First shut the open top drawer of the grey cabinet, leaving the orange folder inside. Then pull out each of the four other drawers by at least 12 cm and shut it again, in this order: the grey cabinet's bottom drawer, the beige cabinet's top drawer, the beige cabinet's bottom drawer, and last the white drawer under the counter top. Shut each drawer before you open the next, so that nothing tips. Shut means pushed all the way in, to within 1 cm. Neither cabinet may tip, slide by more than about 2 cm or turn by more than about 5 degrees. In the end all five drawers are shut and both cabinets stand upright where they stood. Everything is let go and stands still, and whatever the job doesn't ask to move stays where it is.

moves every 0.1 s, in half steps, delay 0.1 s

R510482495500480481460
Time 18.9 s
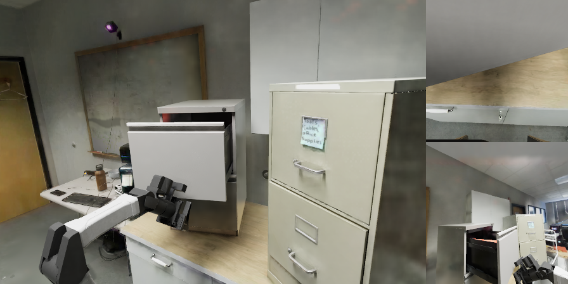C514 R463632457541564565585499447074

R519466491499462462460
R526452485497444441460
R523450480494434431463
R521462479489430426484
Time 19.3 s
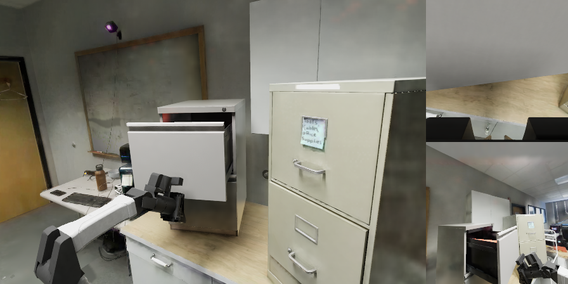C514 R467623456543553573590483460008

R520476483487430425500
R517482486488430423500
R514480490489432419500
R511476493494434419500
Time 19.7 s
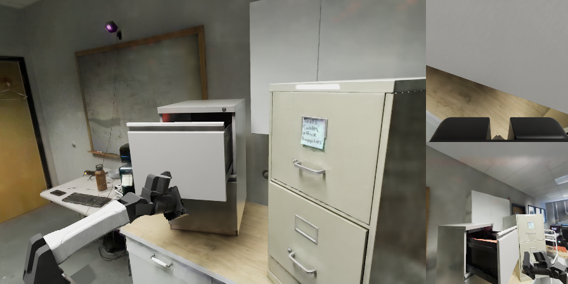C514 R474613452539537585583447485000

R510472495496436417500
R507474496498440418500
R505476497502442417500
R504476499506446418500
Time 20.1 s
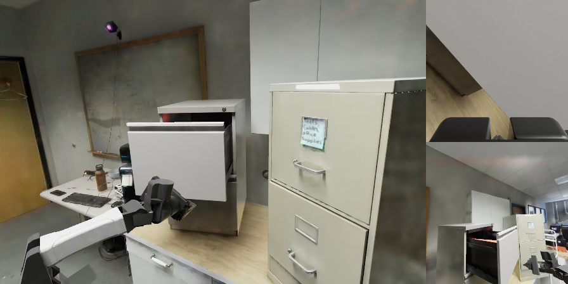C514 R480603449530519593553415501000

R502476501508448421500
R503490526505456435500
R508506550505462451500
R510530564499474477500
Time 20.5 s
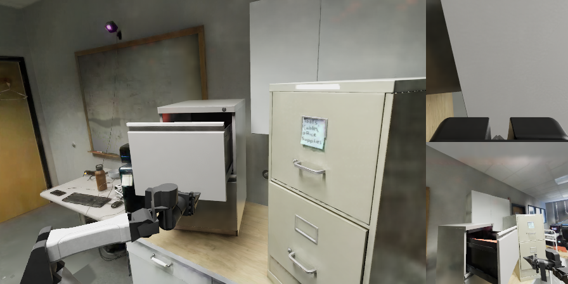C514 R485592449516501599508400499000

R509542567495484494500
R504538562496490501500
R509524553
R515516546
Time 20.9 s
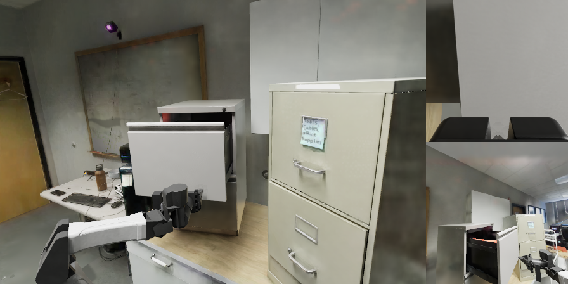C514 R486595459506500600502400500000

R518510545
R520504552
R524504566499500498500
R529504590
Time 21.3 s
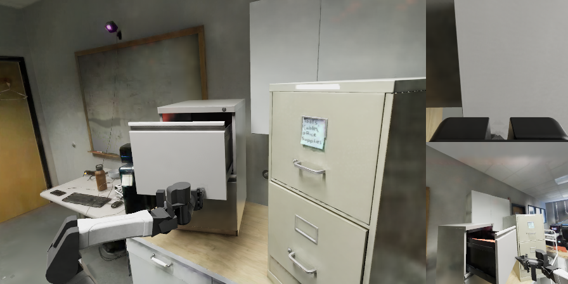C514 R487596465505501600503400500000

R532504606
R537504618499502498500
R538506621
R538506621
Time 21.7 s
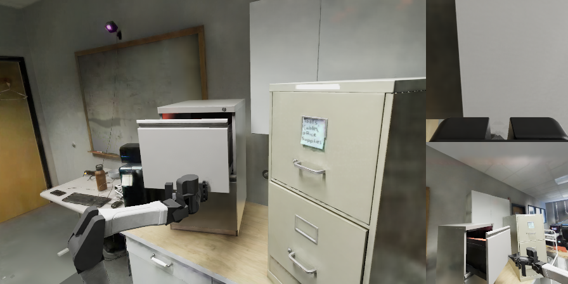C514 R491596482502501600503400501000

R538506621499504496500
R538506621
R538506621499504496500
R540508617499506498500
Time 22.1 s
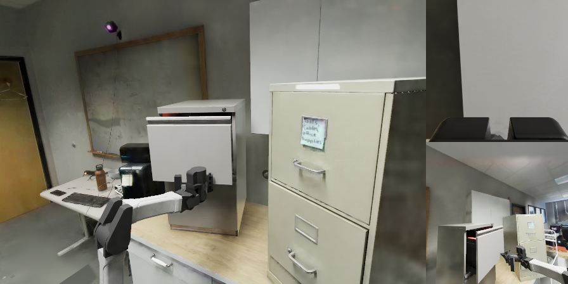C514 R495596501499501600503400501000

R540508617499506496500
R535508605499506496500
R535510592499506496500
R529510568499508496500
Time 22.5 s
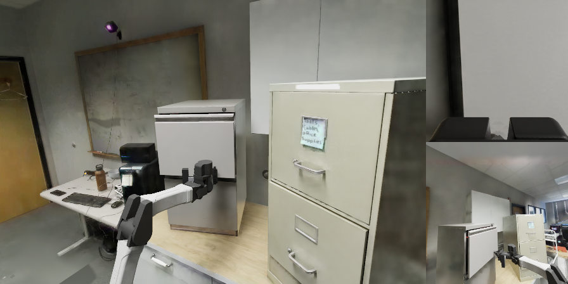C514 R499596519497502600503400502000

R523510553501508496500
R521510540499508496500
R520512536499508498500
R521512534499506498500
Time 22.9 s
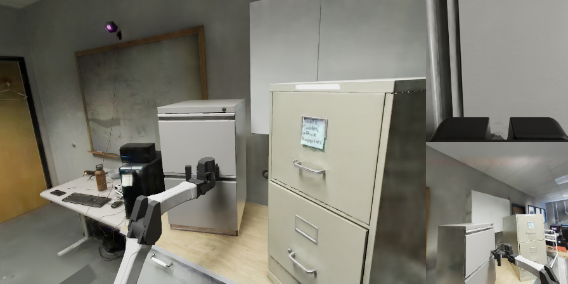C514 R501596527496502600503400502000

R520512536499506496500
R519514533502508494500
R519514533504510493500
R521516534505514491500
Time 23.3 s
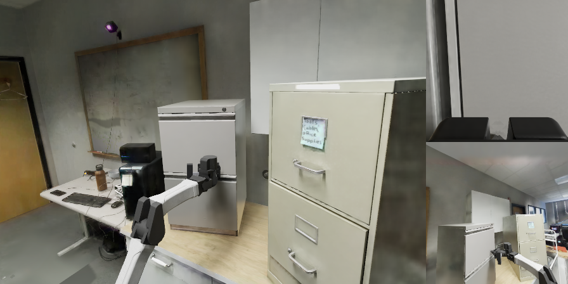C514 R501596527493504600506400505000

R521514534505514491500
R521514534505516491500
R521514534505516489500
R521514534505518489500
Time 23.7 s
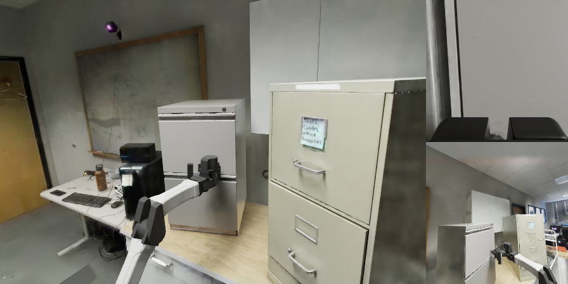C514 R501596527492504600507400505000

R521514534505518489500
R515520511505514489500
R511526491505508489500
R504536466503504490500
R499544443497498495500
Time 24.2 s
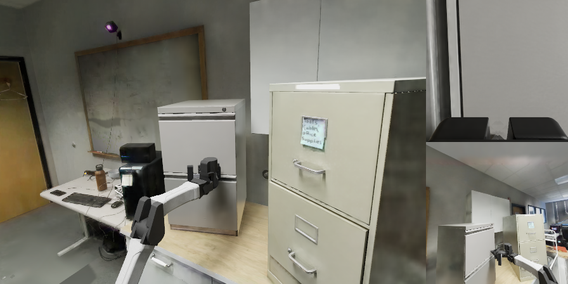C514 R501597527492500600503400500000

R490558445494490498500
R493560448499484498500
R490566472498480499500
R485578493493478502500
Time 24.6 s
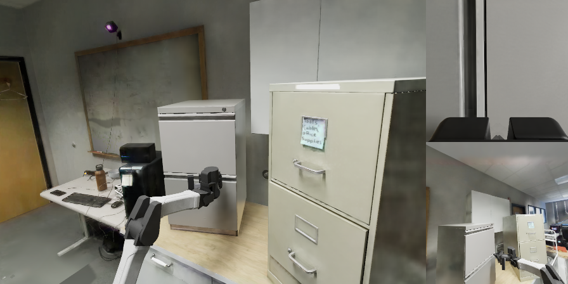C514 R502604520490499600501400499000

R485562514493482502500
R493556529493488502500
R503558537493492504500
R507548538493494504500
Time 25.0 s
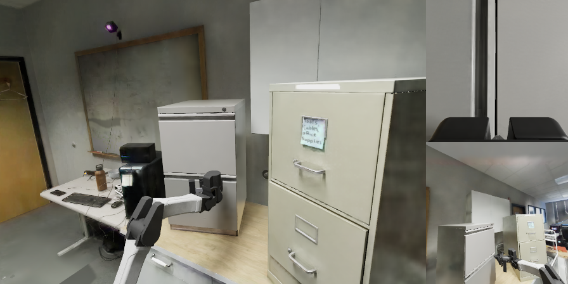C514 R501607520484499599500400499000

R502534528495494503500
R494524519498494501500
R491524514496494501500
R491526514496494501500
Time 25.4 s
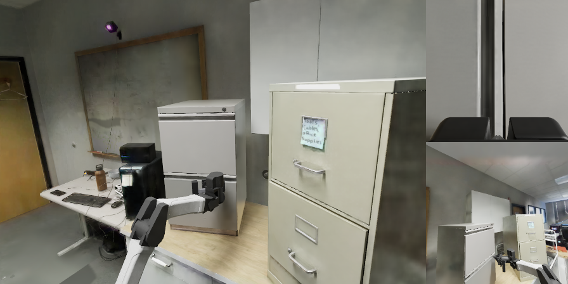C514 R503609522484500599501400500000

R491526514496494501500
R491530514495494503500
R492530512495496503500
R493522508
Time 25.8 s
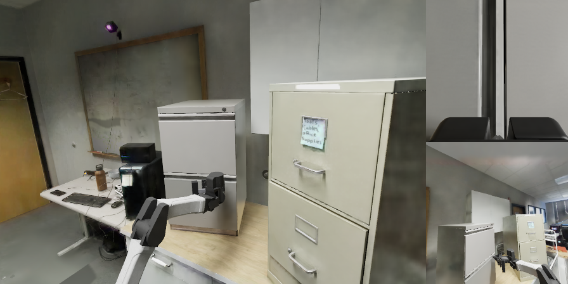C514 R503611523483500599501400501000

R497510503
hold
hold
hold
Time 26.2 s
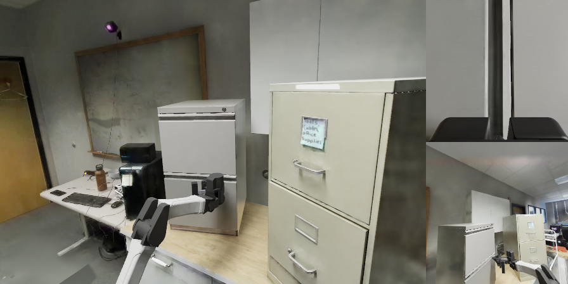C514 R502612524482501598501400501000

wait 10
R503508505498506501500
R503512511497512503500
R504510520497522503500
R506506527498530501500
R510506528498536501500
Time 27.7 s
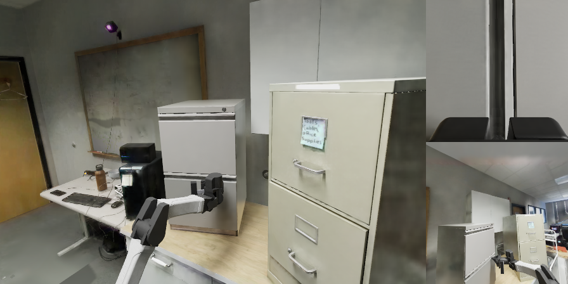C514 R502613526486502599502400503000

R515504526500542500500
R521502515500534500500
R522502503500526500500
R522502496500516500500
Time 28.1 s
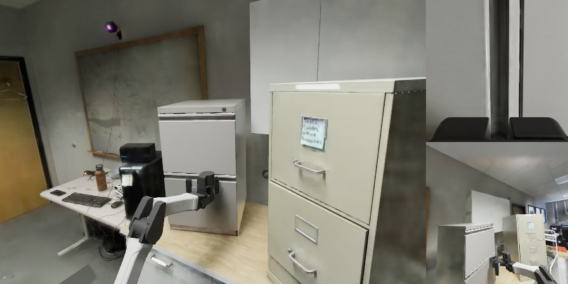C514 R501614531500503600502400504000

R518502495500512500500
R514502496500508500500
R511502497500506500500
R507502498
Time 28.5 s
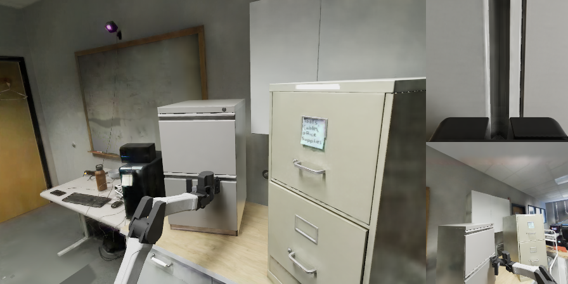C514 R502614530504504600502400504000

R505502497
hold
hold
hold
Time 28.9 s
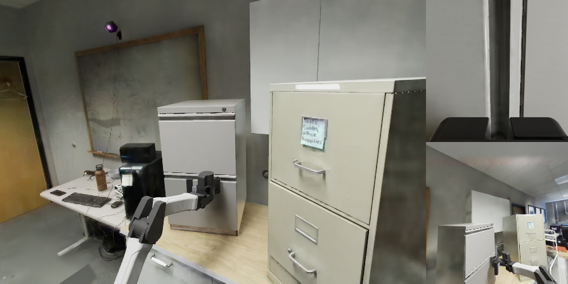C514 R503614530506504600502400504000

R500502500500500500531
R500502500500500500531
R500502500500500500524
R500506500499500504517
R500506500499500502517
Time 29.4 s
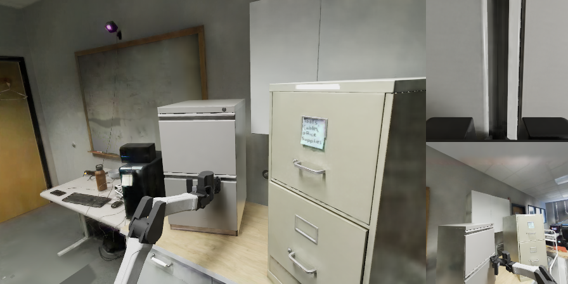C514 R503613530506503600501400503014

R500506500499500502517
R500506500499500502517
R500506500499500502517
R498506493499500502517
R496506486499500502517
R493506475497500503517
R488506465494498505517
R482504449495498503516
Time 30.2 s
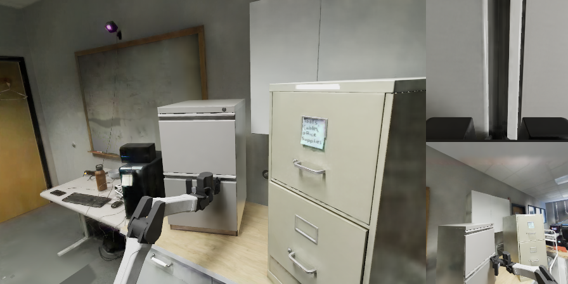C514 R503613529507501600500400501014

R479504437497496503516
R475506419497496503516
R472504408497494503516
R469504396495494503516
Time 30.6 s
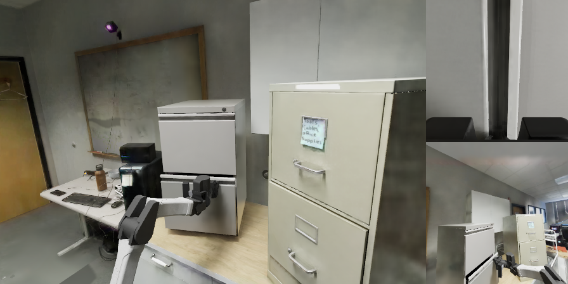C514 R500613518508501600500400501014

R468504394495494503516
R468502394497492503516
R468502398497492503516
R471502416497492503516
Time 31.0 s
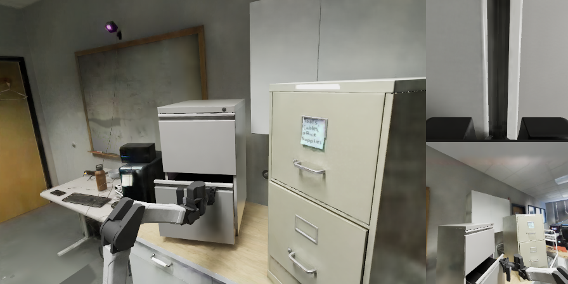C514 R496613501509502600501400502014

R475502432499492504516
R481500459499492504516
R486500477499494504516
R489500488499494504516
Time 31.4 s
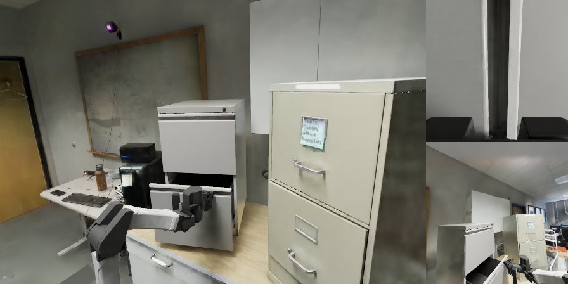C514 R494613492508502600500400502014

R491500489499494504516
R490500491499494504516
R490500491499494504516
R491500489499494504516
R490500491499494504516
R494500505499494504496
R498500520499494504500
R504498549499494502500
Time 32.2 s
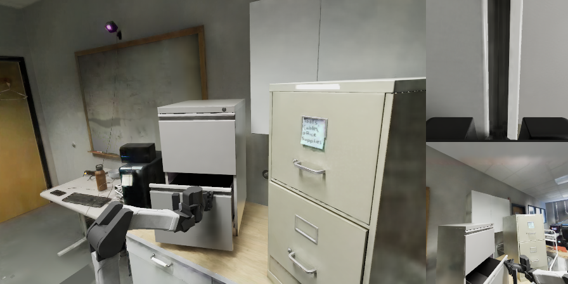C514 R494613492508503600501400503012

R513496575
R520496605
R526496619
R527496623
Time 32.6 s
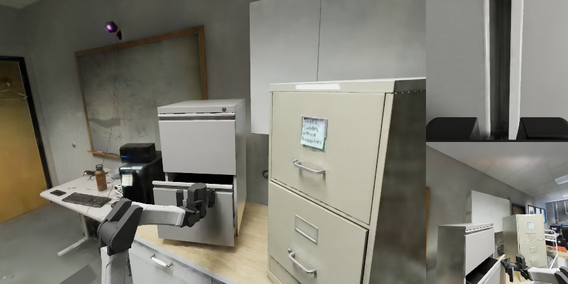C514 R497614502505503600501400503010

R527496623
R526496613
R523498603
R519498581
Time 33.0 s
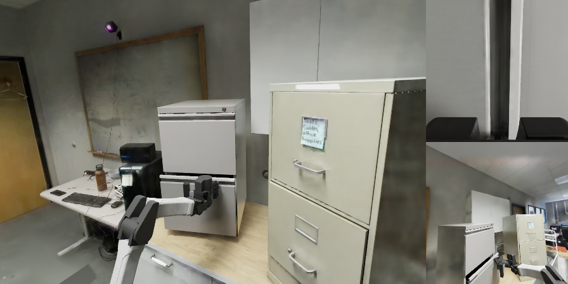C514 R501614521504503600501400503010

R514498563
R511500547
R509500540
R508500536
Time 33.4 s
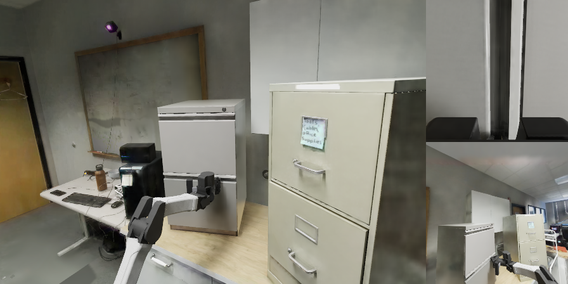C514 R503614529504503600501400503010

R508500536
R508500534
R507502531
R505502516505506497500
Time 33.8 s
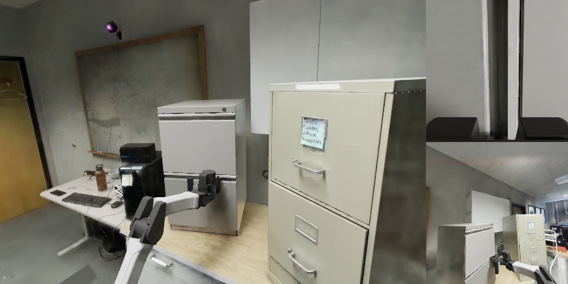C514 R503614530503506600503400506010

R501502502505508497500
R501504502505508497500
R501504502502508499500
R501502504500506500500
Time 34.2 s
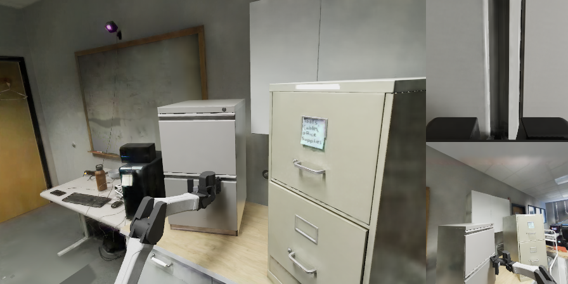C514 R503614530503503600502400503010

R501502504500506500500
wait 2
R501502502
hold
R500502487
R499502470
R497500441497506503500
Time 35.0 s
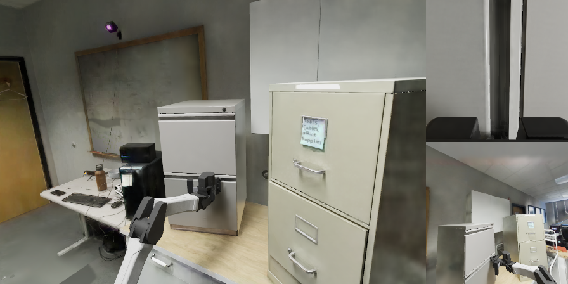C514 R503614530504502600501400502010

R495498421
R505486387500508506500
R512444359510514503500
R515388343522522503500
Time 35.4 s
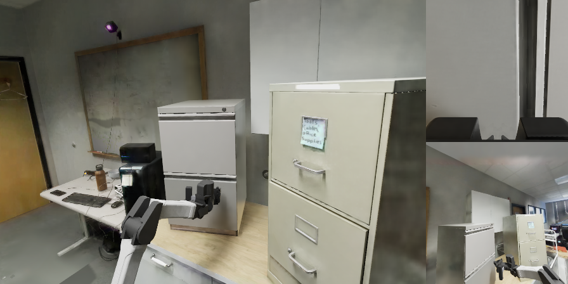C514 R504624517509510599508401509009

R513356341529528501500
R515358341530534503500
R521380341527538508500
R530400342526540512500
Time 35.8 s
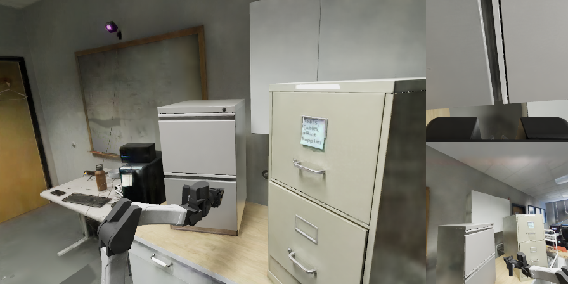C514 R507610491525501597512401498009

R532408340526542512500
R530410340526540510500
R526410341526540510500
R524410340527538508500
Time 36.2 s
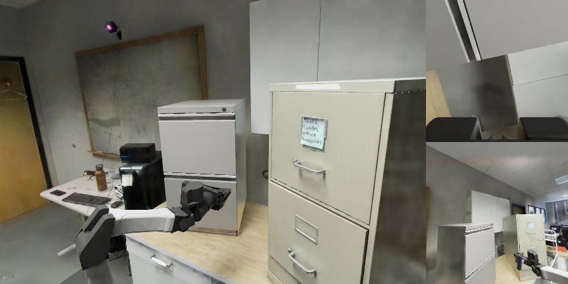C514 R514600466546494588517403485009

R521412341527538506500
R521414341528538504500
R519418343528536504500
R518418345529534502500
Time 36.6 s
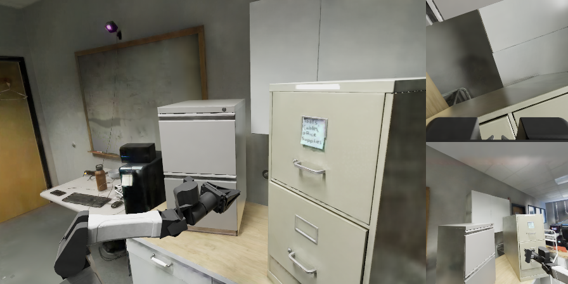C514 R520590439566487574516406469009

R516414346527534500500
R512406353528532496500
R508390358528530492500
R509380390523524486500
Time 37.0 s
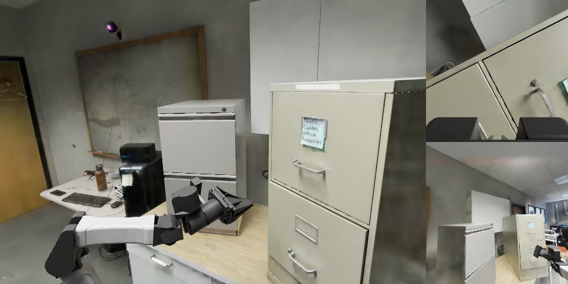C514 R527586413581485556514412455009

R516384419519518485500
R538402466514510488500
R556424494511506491500
R551438510507504492500
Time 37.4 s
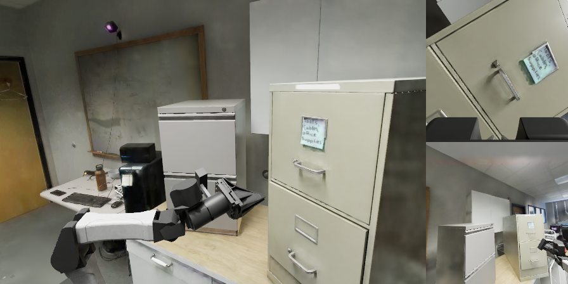C514 R534574401586477545506416447009

R538440512505504491500
R518434518502502488500
R509428517502500486500
R496434511502500486500
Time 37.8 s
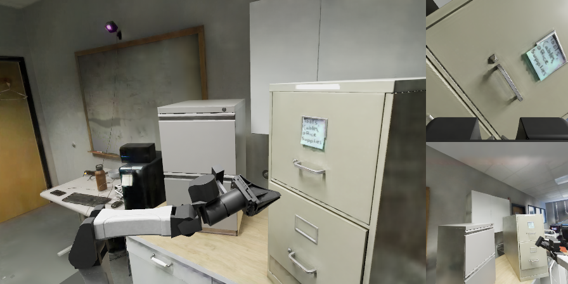C514 R543574402588479543507417445009

R491442508502500488500
R488448507499500489500
R486446506500498487500
R486446506500498487500
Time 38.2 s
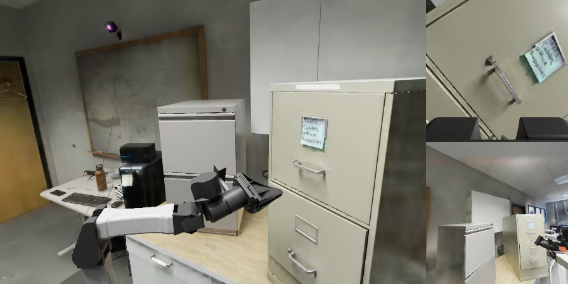C514 R544573402588478542506417445009

R486446506500498487500
R486454506499498489500
R490472505500498494500
R493488502
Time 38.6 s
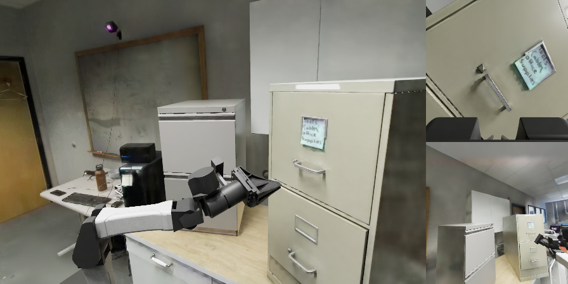C514 R543567403587474543503417444009

R496494501
R496496501
R496496501
R496494501
R496494501
R496494501
R496496499
R496496499
R498496499
R496496499
R498496499
R498496499
R498496501
R498496499
R498496499
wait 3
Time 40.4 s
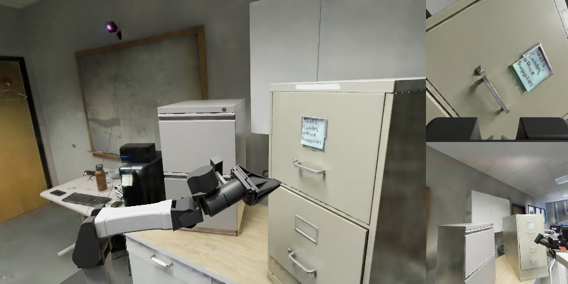C514 R543566403587474543502417444009

hold
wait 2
R513498506500500500540
R525494514500502500540
R551490526500502500540
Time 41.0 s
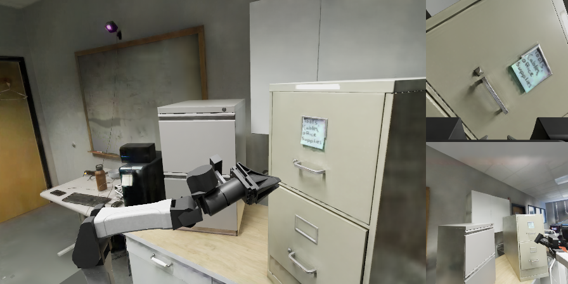C514 R543564403586473543501417444035

R579504537499502504528
R596522534500504508515
R599530530501506511500
R583524523501506509500
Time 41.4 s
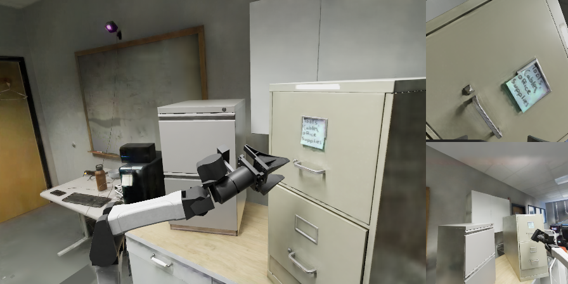C514 R551558409584471545501416445075

R564516517500506506500
R551512511501506504500
R549514511501506504500
R551524511501506504500
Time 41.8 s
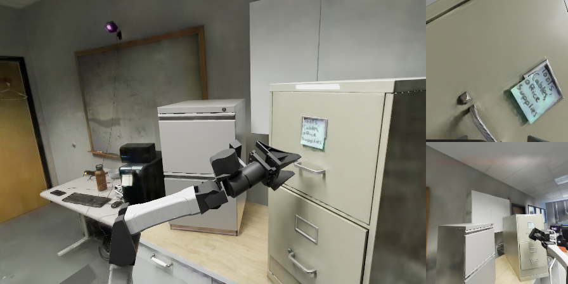C514 R558556412585471545501416445075

R555532513502506507500
R550540509501506511500
R542542507501506509500
R540542506500506506500
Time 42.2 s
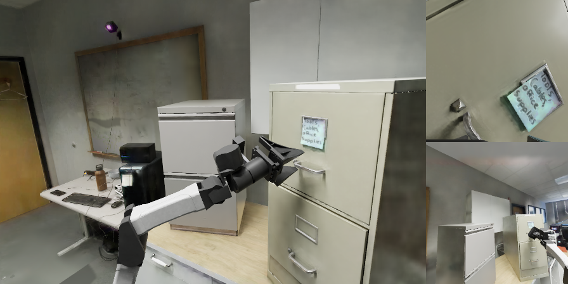C514 R560554413585472545501416445074

R540544506500506506500
R540542506500506506500
R540544506500506506500
R540542506501506504500
R540542506501506504500
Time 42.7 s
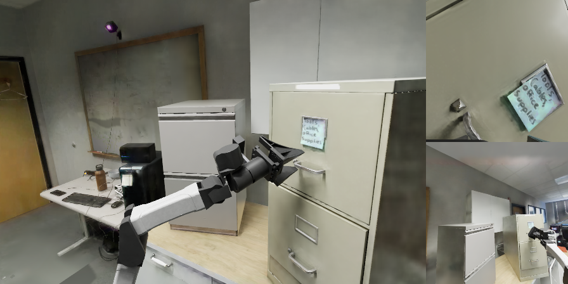C514 R560554413585472545501416445074

R533544502500506506500
R525546499500506506500
R518548495500506506500
R513548491500506506500
R513548491501506509500
R511536493502504507500
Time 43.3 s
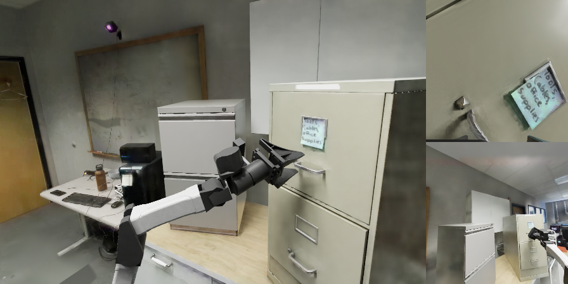C514 R560557414585472545501416445074

R514522496501504504500
R519516500501504502500
R527512502
R532512506501504502500
